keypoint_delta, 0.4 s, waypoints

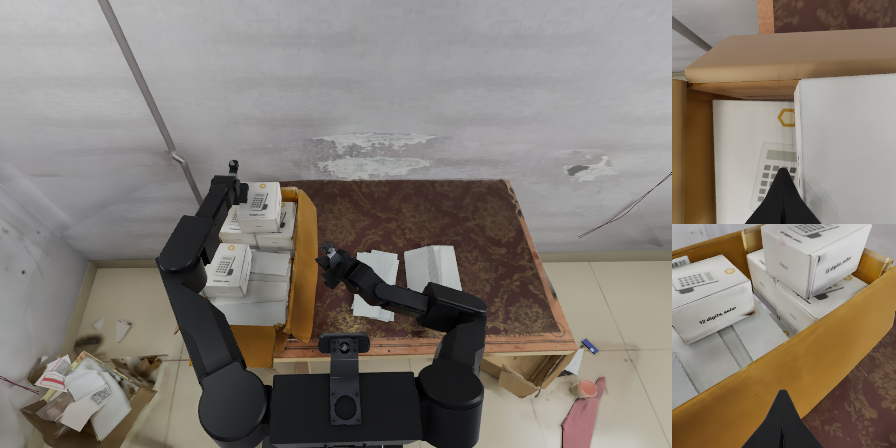R -27 1011 533, -69 47 55, 63 0 78, 0. L -312 1049 788, -2 92 39, 100 3 -2, 0. Camera 1309, 2 83 55, 100 -2 0

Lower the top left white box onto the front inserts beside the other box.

R500500500500500500500500500 L542502502513499498513501500
